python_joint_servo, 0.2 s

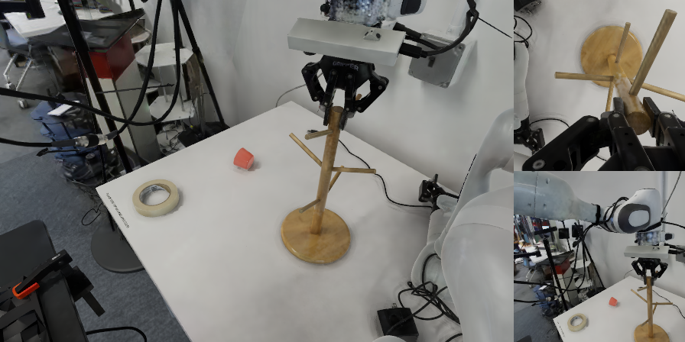R joints -4 30 -9 -81 5 112 -36, 696 -129 328, 0 0 -100, -40 91 -1, 24. Camera 297 -410 631, 46 58 -67, 78 -62 0
arm.servo_j([-0.064, 0.528, -0.157, -1.417, 0.086, 1.946, -0.635])
arm.gripper.move(0.024)

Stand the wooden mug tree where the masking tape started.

arm.servo_j([-0.065, 0.529, -0.156, -1.414, 0.089, 1.936, -0.636])
arm.gripper.move(0.060)
